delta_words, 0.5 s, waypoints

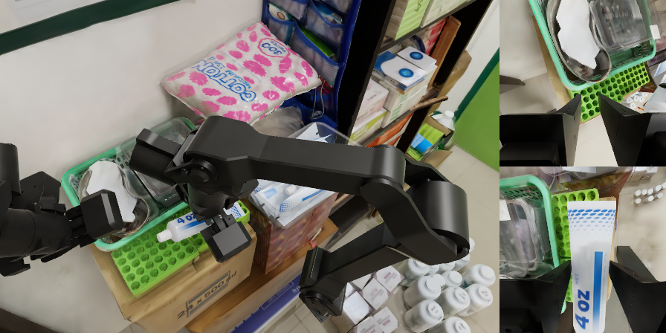R -81 529 293, -15 97 21, 53 26 -80, 41. L -263 496 243, 17 89 43, 92 -30 26, 21. Camera 657, 0 79 61, 100 0 0

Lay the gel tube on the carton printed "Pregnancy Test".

R right 12 up 28 away 1 tipaway 4 ccw 7 tipleft 7 close 41 L right 0 tipaway 0 open 1
